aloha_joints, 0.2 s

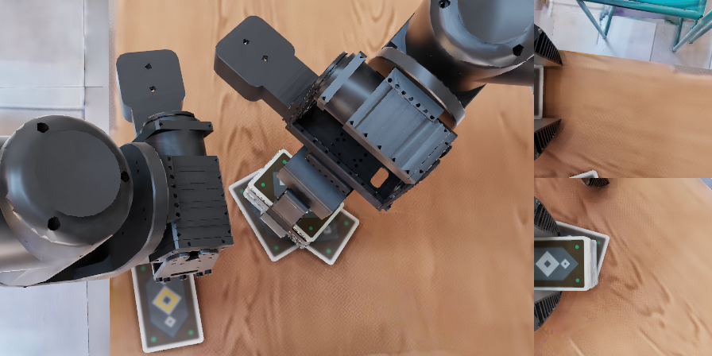R joints -80 -16 99 -94 -147 54 -68, 316 23 37, 1 1 -100, 71 -70 0, 53. L joints -85 56 -118 -131 150 0 69, 272 158 8, 0 1 -100, 13 -99 -1, 56. Camera 150 194 696, 26 -20 -94, -6 -98 19
[-1.476, 0.982, -2.059, -2.290, 2.618, 0.004, 1.204, 0.59, -1.388, -0.283, 1.723, -1.640, -2.571, 0.944, -1.185, 0.56]

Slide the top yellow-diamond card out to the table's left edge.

[-1.477, 0.982, -2.059, -2.290, 2.618, 0.004, 1.204, 0.53, -1.379, -0.276, 1.727, -1.630, -2.560, 0.943, -1.179, 0.50]
